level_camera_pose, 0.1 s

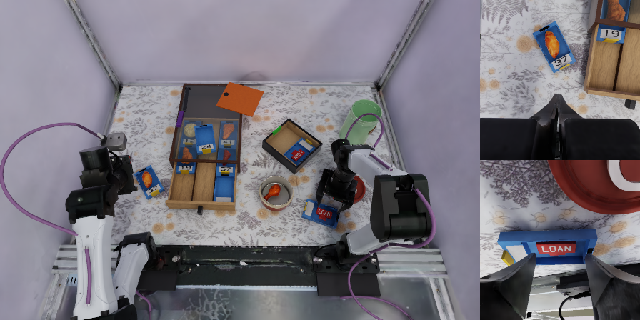R 281 926 347, -2 100 -8, 92 -2 -39, 62. L -333 749 364, -6 71 70, 100 0 9, 0. Camera 966, -2 87 49, 100 2 0
R570732337498600492592498461062 L417687341494571570600500509000

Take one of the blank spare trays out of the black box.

R569733338492599487593503463062
